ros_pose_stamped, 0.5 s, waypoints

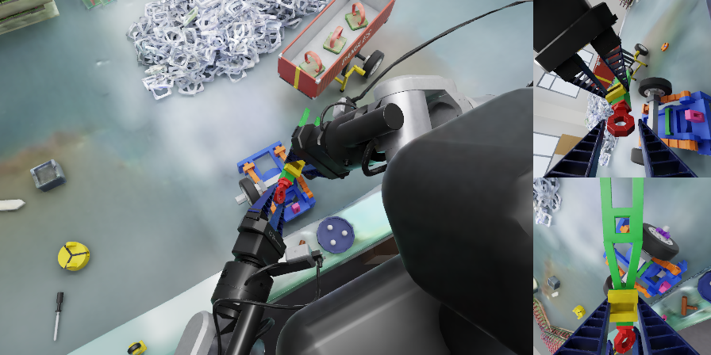R 336 -44 178, 40 30 -87, -71 -50 -49, 33. L 294 16 176, 63 -76 -16, -46 -19 -87, 43. Camera 92 151 918, 31 -17 -94, -48 -88 0
right_pose: {position: {x: 0.3355, y: -0.0438, z: 0.1776}, orientation: {x: -0.858, y: 0.446, z: -0.112, w: 0.230}}
right_gripper: {position: 0.0329}
left_pose: {position: {x: 0.2937, y: 0.0164, z: 0.1764}, orientation: {x: -0.424, y: 0.634, z: -0.643, w: 0.064}}
left_gripper: {position: 0.0434}

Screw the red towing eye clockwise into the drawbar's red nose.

right_pose: {position: {x: 0.3102, y: -0.0394, z: 0.2123}, orientation: {x: -0.929, y: 0.336, z: -0.048, w: 0.149}}
right_gripper: {position: 0.0000}
left_pose: {position: {x: 0.2736, y: 0.0497, z: 0.1812}, orientation: {x: -0.451, y: 0.631, z: -0.630, w: 0.051}}
left_gripper: {position: 0.0436}
